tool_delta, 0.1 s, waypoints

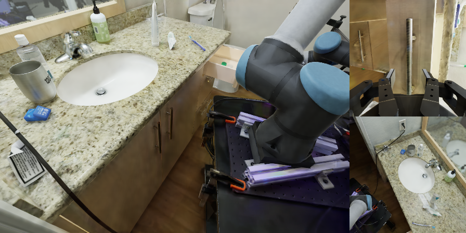R 479 438 822, -78 42 47, -36 -91 22, 45. Camera 372, 3 72 69, 100 -4 0

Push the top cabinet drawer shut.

R498498508500501501471
